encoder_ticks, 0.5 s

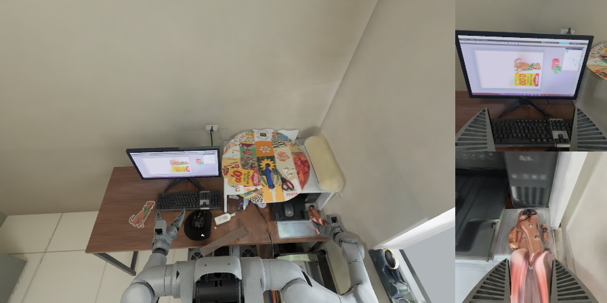R joints -128 -57 23 -81 49 -20 22, 378 -620 38, 64 1 -77, 2 -100 0, 63. L joints 157 11 -13 -168 -20 26 8, 364 247 328, 93 -3 -37, -2 -100 3, 119. Camera -126 -26 1398, 63 -3 -77, -5 -100 -1
590,1399,2314,1126,2611,1819,2301,63,3834,2177,1902,142,1816,2342,2140,119

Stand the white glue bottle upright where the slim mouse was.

587,1400,2318,1120,2612,1817,2299,77,3834,2177,1902,142,1816,2342,2140,119
